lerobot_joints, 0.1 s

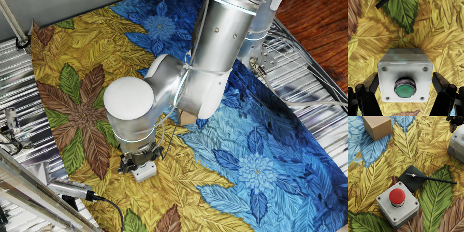R joints 35 -33 -1 107 1 50 122, 561 249 52, 0 0 -100, -100 -3 0, 83. Camera 641 545 987, -24 -39 -89, -88 47 4
{"j1.pos": 34.5, "j2.pos": -33.3, "j3.pos": -0.5, "j4.pos": 107.0, "j5.pos": 1.2, "j6.pos": 50.5, "j7.pos": 121.5, "grip.pos": 91}

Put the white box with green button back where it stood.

{"j1.pos": 34.5, "j2.pos": -33.3, "j3.pos": -0.5, "j4.pos": 106.7, "j5.pos": 1.3, "j6.pos": 50.1, "j7.pos": 121.5, "grip.pos": 47}
